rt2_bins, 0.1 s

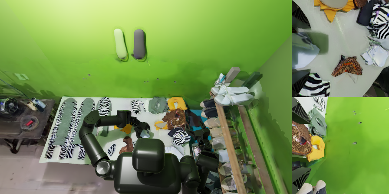R 370 -328 233, 93 26 -26, 27 -96 -1, 94. L 326 5 5, -28 -55 -79, -88 47 -1, 94. Camera -91 15 1328, 52 1 -85, 3 -100 1

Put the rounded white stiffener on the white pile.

0 128 128 128 128 128 128 0 128 128 127 130 131 128 0
